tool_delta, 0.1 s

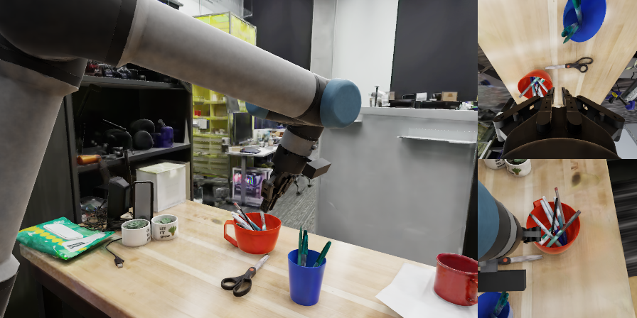R 78 250 732, -33 92 22, -58 -2 -81, 17. Camera 426, 0 19 98, 100 -2 0

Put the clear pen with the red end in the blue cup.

R409450537497530477500
